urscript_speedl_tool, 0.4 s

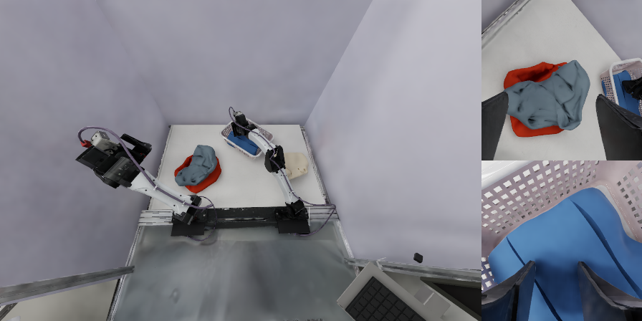R -2 854 758, -28 64 71, 93 0 37, 42. L -408 535 353, -29 44 85, 69 -52 50, 87. Camera 955, 2 86 51, 100 -3 0

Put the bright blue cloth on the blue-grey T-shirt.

speedl(in_tool([-0.066, 0.002, 0.018, 0.00, 0.00, -0.01]), a=5) # right
rq_move(134) # right
speedl(in_tool([0.000, 0.000, 0.000, 0.00, 0.00, 0.00]), a=5) # left
rq_move(1) # left
